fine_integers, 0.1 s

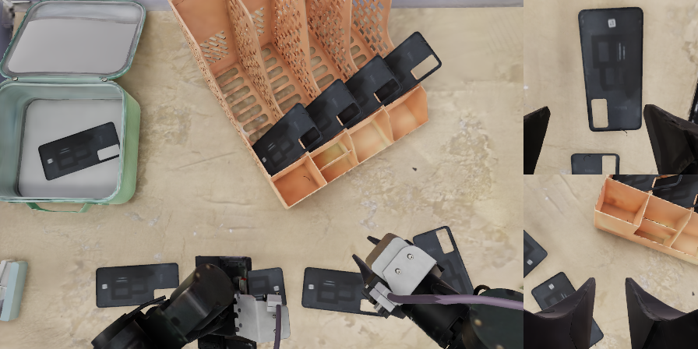R 259 -129 207, 58 60 -55, 76 -64 11, 28. L 177 69 81, 5 -51 -86, -100 -8 -1, 88. Camera 299 1 713, 13 2 -99, -1 -100 -2
25877,-12924,20724,-22531,-11370,-12767,2811,17652,6903,8081,20046,-18563,5601,8807

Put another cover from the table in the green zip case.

25960,-13002,20782,-22528,-11387,-12875,2800,16709,4126,5580,20536,-18412,6297,8840
